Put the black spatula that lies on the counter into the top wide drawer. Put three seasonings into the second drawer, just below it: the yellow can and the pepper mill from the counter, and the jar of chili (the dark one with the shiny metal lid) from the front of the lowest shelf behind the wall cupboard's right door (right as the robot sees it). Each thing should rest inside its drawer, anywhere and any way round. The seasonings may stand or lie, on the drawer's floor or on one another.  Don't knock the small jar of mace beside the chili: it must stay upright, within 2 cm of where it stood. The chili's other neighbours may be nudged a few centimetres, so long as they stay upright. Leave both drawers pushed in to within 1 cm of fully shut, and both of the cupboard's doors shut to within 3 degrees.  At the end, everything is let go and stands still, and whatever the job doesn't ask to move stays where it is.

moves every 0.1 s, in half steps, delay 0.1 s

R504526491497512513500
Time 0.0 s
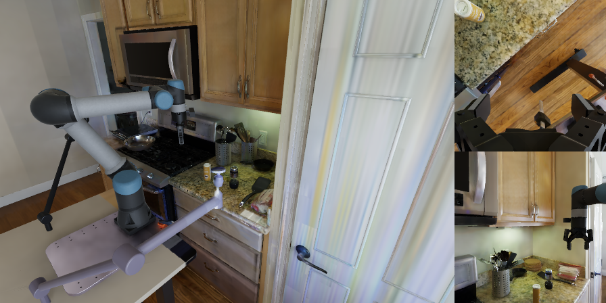C523 R443608537501600502519502402085

R508552482494526524500
R513588468490542542500
R514606464487550549500
R514620459487554555460
R513618460487556555460
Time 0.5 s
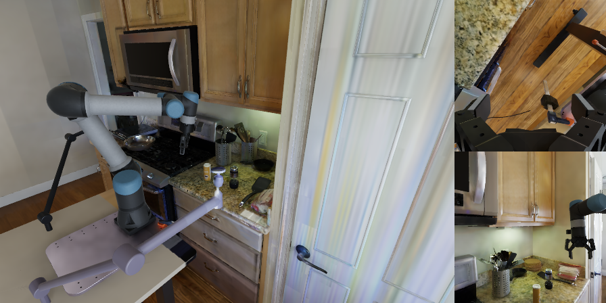C523 R446623531476597499493497400085

R513618460488556557460
R513616460486556557460
R513616460486556557475
R513616460485556555485
R513616462487556555494
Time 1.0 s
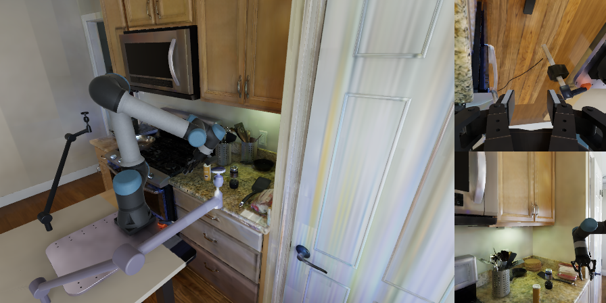C523 R451652521436576511454473416030

R514616464487554555500
R515616463488554557500
R516616465488554557500
R525618467488552559500
R530622470488550559500
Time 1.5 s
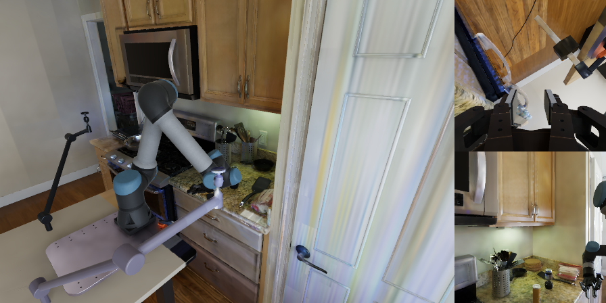C523 R455675514419548534442445440030

R540628471488544561500
R543632475489540563500
R552634479493534564500
R558632483495530563500
R563632488497524561500
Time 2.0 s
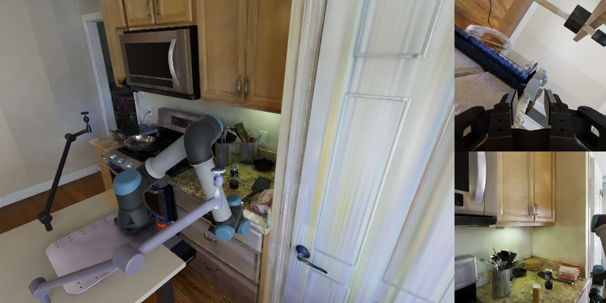C523 R467708507420509560463414464030

R564630492499520560500
R556634502495518555500
R550638510492518549500
R537640524484514541500
R530642530480512536500
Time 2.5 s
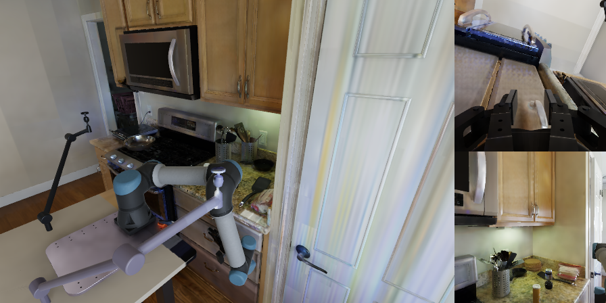C523 R479736508431484570493405471030

R519638536477508531500
R512634538478508526500
R506604533482506519500
R504580526485504514500
R500538515492502508500
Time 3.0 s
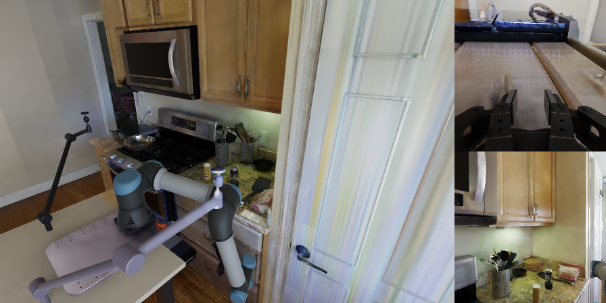C523 R484764515439483578511401487030

R496518509
R495500503
hold
R495498503
R495498503
R497500503
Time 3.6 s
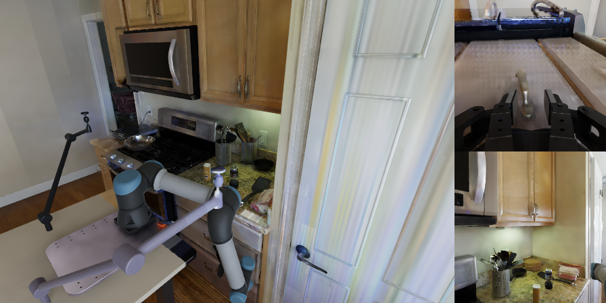C523 R484768516440483578514401489030

hold
hold
R489500513
R478502526
R477502531
R484498525
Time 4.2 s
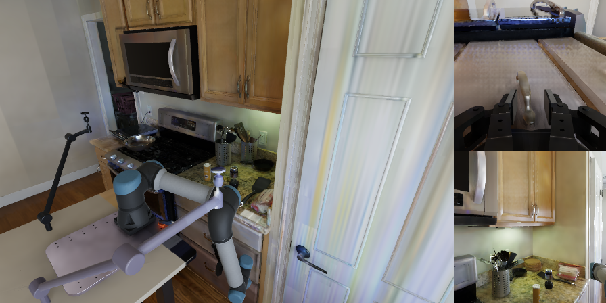C523 R481768519440483578514402489030

R495496512
R499496504
R504498499
R504498499
hold
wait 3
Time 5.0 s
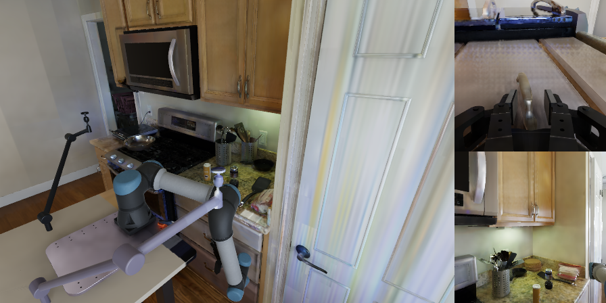C523 R480768521440483578514402489030

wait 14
R500502500
hold
hold
hold
hold
hold
hold
hold
hold
hold
hold
hold
R500500500502500501489
R500500500502500501489
R500500500500500500490
hold
R500500500500500500495
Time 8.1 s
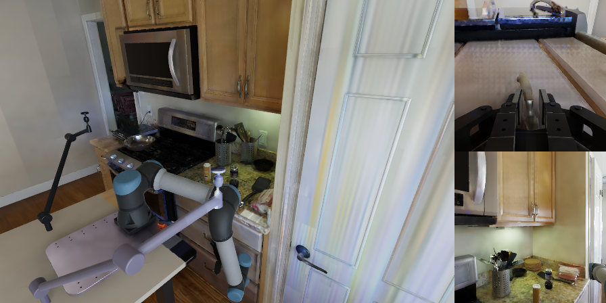C523 R480768521440483578514402489019

R502498500500500500495
R502500500500500500495
hold
hold
hold
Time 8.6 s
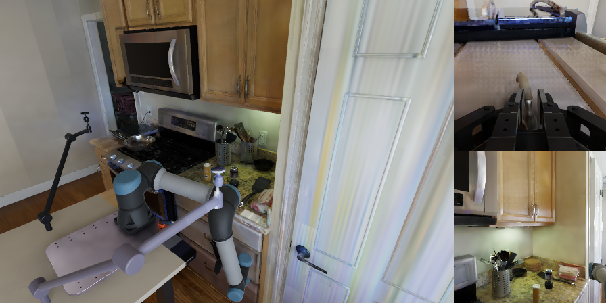C523 R480768521440482578514402489015

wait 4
R485502483
R473502466
R455502445
R449502439
R446502433
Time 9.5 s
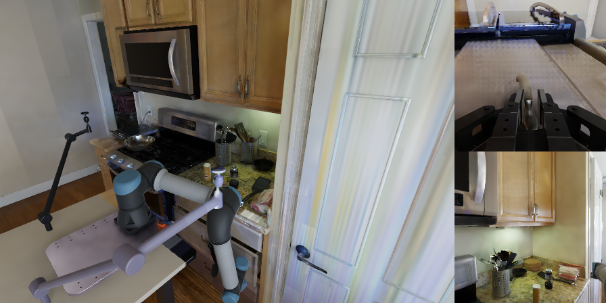C523 R475768515440482578514402489015

R444502432
R444502432
R444502432
R446502433
R446502431
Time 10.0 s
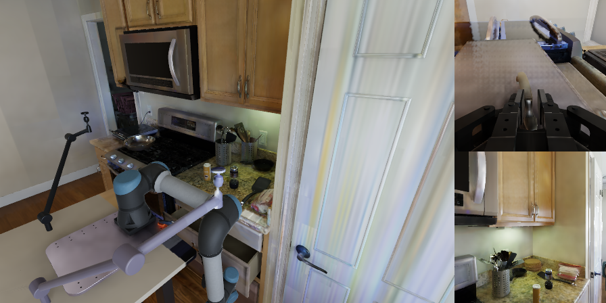C523 R463768500440482578514402489015

R446502433
R447502435
R458502447
R464502455
R480502476
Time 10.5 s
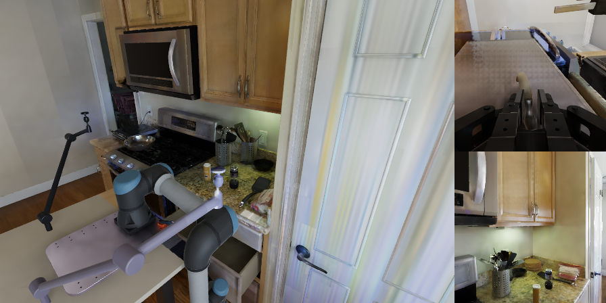C523 R452768486440482578514402488015

R491502490
hold
hold
R500502500500500500515
R500502498500500500515
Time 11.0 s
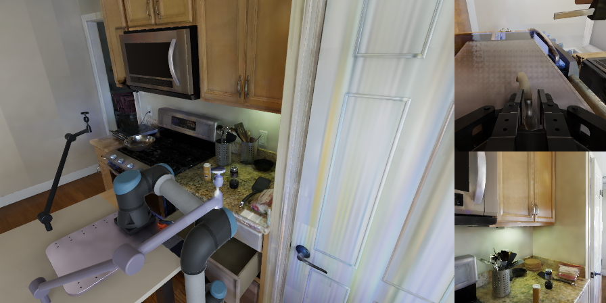C523 R450768484440482578514402488015

R500502500500500500515
hold
hold
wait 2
R512498483498500499500
R527496466495500497500
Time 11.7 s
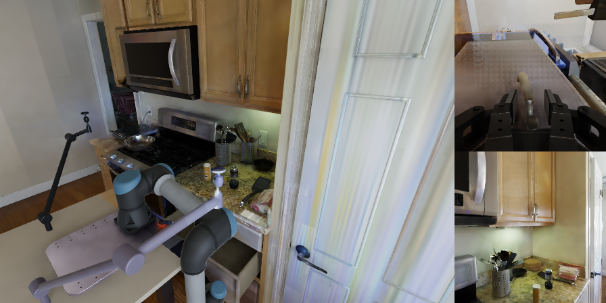C523 R450768483440482578514402489030

R531472459486496493500
R526448465477494489500
R524408465460490481500
R530386464449488476500
R537372476442482475500
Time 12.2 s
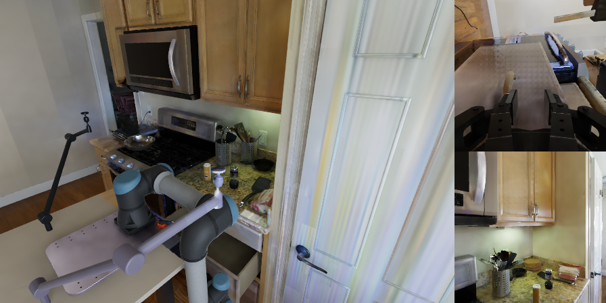C523 R456755475436507576503401512030

R544374493441478478500
R552384526442474484500
R558390549443472488500
R565392568450472490500
R568386572453474487500
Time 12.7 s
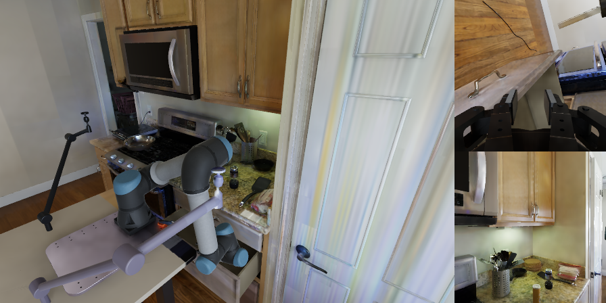C523 R468728481426545550485416552030

R569380567463478485500
R568374563468482481500
R566368556474486480540
R565366554478488477540
R566366549480488476540
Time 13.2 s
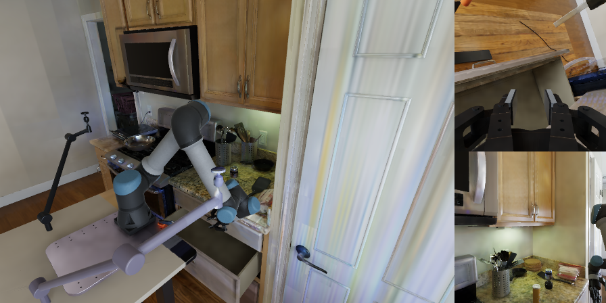C523 R481703494428563528468433567036

R566366549482488476530
R565366554482488476518
R563368561483488473506
R560382582485488467500
R557392597486488462500
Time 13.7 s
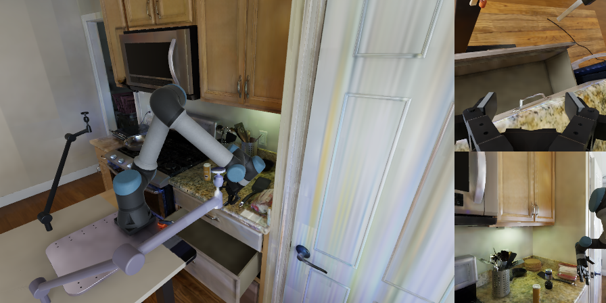C523 R496674507440579511450451572072

R549414620491488457500
R545426631493488454500
R536444644498486451500
R533450648498488451500
R528458645500488452500
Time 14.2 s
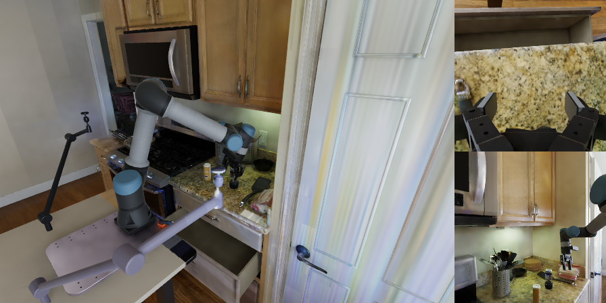C523 R507657538473596501429479567072

R529458639498488453500
R524466610501490463500
R517472584501492471500
R508486541501496487500
R504492517
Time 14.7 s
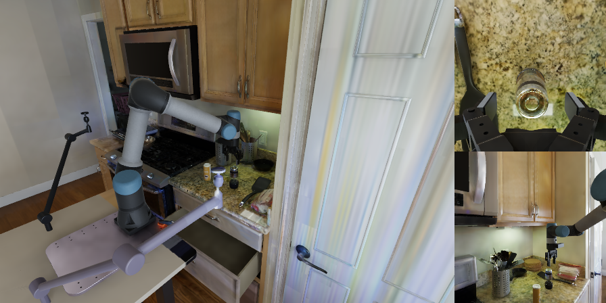C523 R511650561500600500422500562072

hold
hold
hold
R510522508
R516546515
R516568515
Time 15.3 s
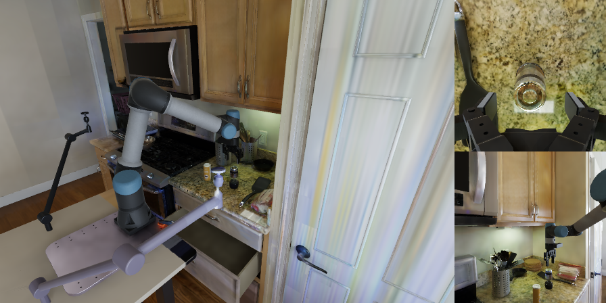C523 R512652562500600500422499562072

R509572510
R503574505
R499576502
R496570501
R496566499
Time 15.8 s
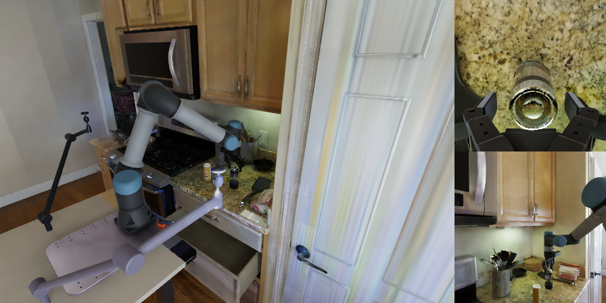C523 R514670564500600500422500562072

R496540501
R496520499
R496504499
R498502499
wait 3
R498502500500502500460
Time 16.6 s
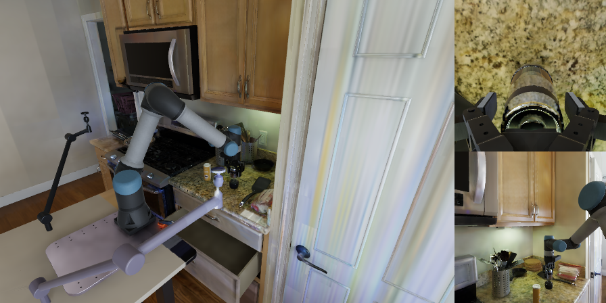C523 R514674564500600500422500562072

R498500500500502500460
R498500500500500500460
R500500500500500500460
R500500500500500500460
R500500500500500500460
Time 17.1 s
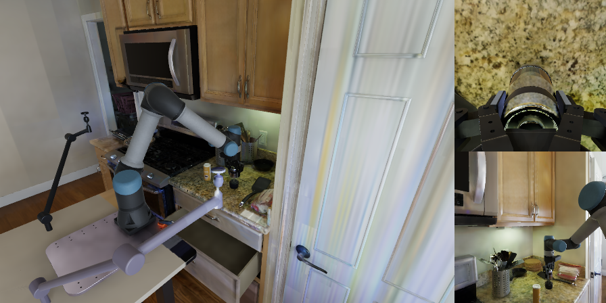C523 R514675564500600500422500562052

R500500500500500500460
hold
R495474497
R493448496
R476436487
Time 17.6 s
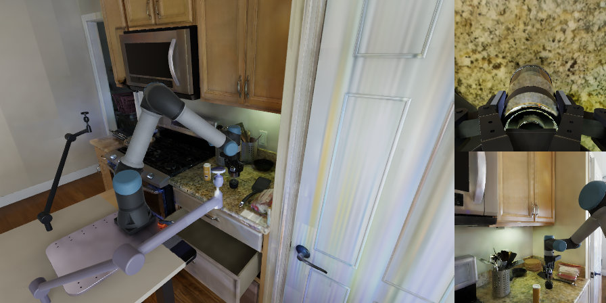C523 R513671563499600500422499562052

R466444482
R432466466
R406482456
R376492443
R365490439
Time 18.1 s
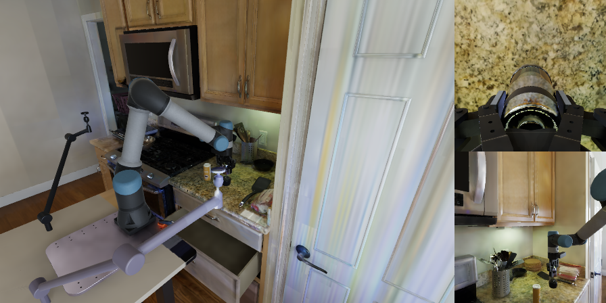C523 R499665557499600500422499562052

R356492437
R356492437
R356494437
R358494437
R377512446
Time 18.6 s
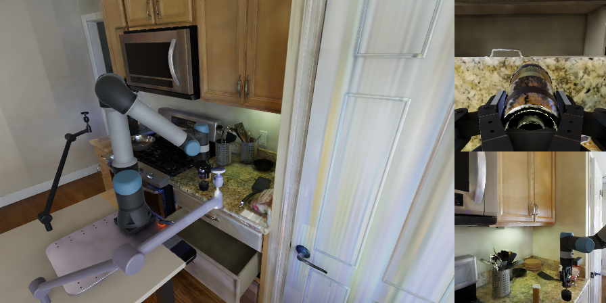C523 R466665542499600500422499563052

R396528454
R426558467
R442576475
R470608489
R484626494
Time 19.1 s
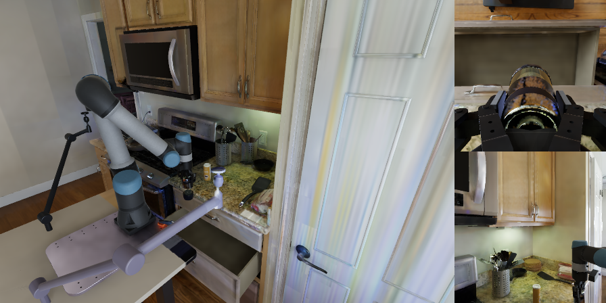C523 R446676533500600500422499563052

R496614499
R498588499
R500542502
R500518500
hold
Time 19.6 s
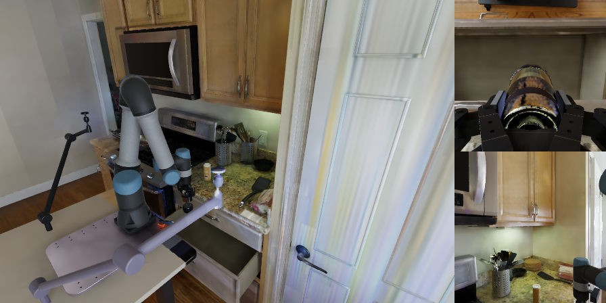C523 R444696532499600500422499562052

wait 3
R502528501
R502558501
R500598500
R498614499
R498630499
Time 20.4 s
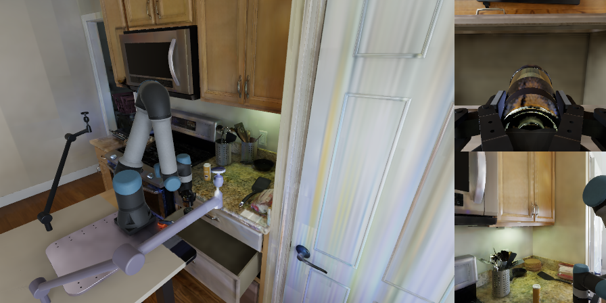C523 R445708533500600500422500562052

R500634500
R500644500
R500650498
R500656498
R500658500
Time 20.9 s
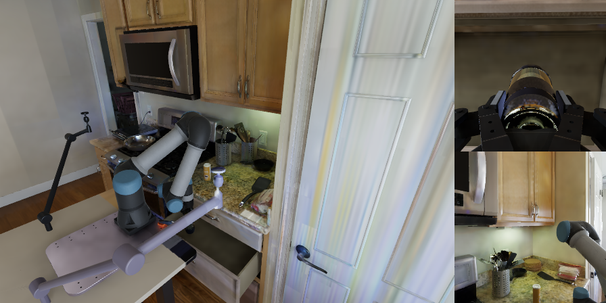C523 R445743533500600500422500562052

R500652500
R498642499
R498606499
R498578499
R500548500
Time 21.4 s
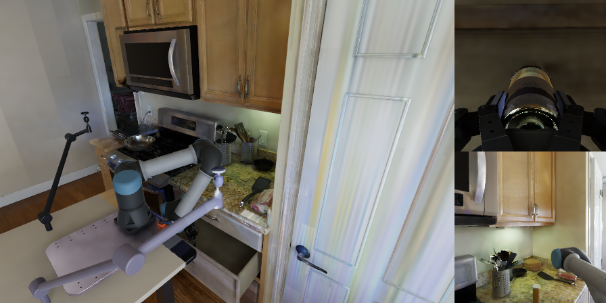C523 R445772533500600500422500562052

R500538500
R500520500
R500508500
R500502500
hold
